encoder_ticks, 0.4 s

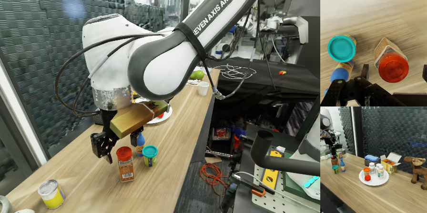R joints 12 23 23 -112 -11 132 53, 515 338 103, -1 1 -100, 21 98 0, 78. Camera 246 588 470, 43 -74 -52, -86 -50 0
2179,2305,2310,776,1918,3548,2650,78

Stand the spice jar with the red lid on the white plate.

2179,2299,2307,762,1914,3558,2654,78
